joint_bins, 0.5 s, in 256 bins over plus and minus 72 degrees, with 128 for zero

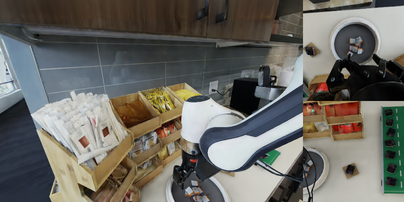R joints 6 -10 21 -148 4 140 29, 391 195 72, 1 0 -100, 12 99 0, 85. Camera 167 491 528, 81 -49 -32, -53 -85 -4

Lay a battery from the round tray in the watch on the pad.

128 147 137 144 93 110 160 89
